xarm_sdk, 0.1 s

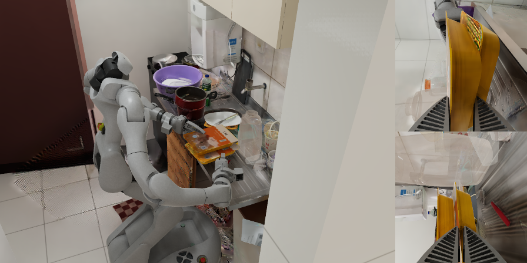R 432 -141 92, 43 88 -18, -8 -17 -98, 6. L 390 39 110, 62 -77 -15, -10 12 -99, 38. Camera -221 -1446 1234, 30 77 -56, 93 -37 0
right.set_servo_cartesian([431.6, -141.0, 92.2, -100.5, -0.3, -25.9])
right.set_gripper_position(42)
left.set_servo_cartesian([389.8, 39.5, 110.2, -98.7, -0.1, -141.5])
left.set_gripper_position(266)

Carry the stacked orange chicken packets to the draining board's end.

right.set_servo_cartesian([431.5, -140.0, 96.2, -100.0, -0.2, -25.9])
right.set_gripper_position(0)
left.set_servo_cartesian([390.6, 38.3, 115.1, -98.2, -0.2, -141.5])
left.set_gripper_position(214)
